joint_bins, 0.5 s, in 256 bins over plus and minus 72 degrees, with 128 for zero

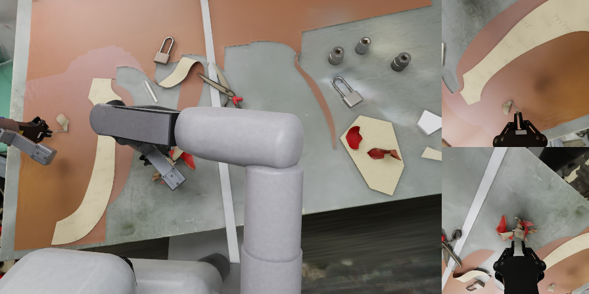R joints 112 3 -114 -85 0 -53 58, 349 70 70, 0 1 -100, -65 76 1, 19. L joints -125 82 133 -94 6 -18 -66, 426 450 58, 27 0 -96, -83 50 -23, 4. Camera 148 -206 852, 28 14 -95, 4 -99 -13

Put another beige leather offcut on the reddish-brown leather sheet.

128 122 128 133 131 129 129 64 130 128 129 129 129 127 132 0
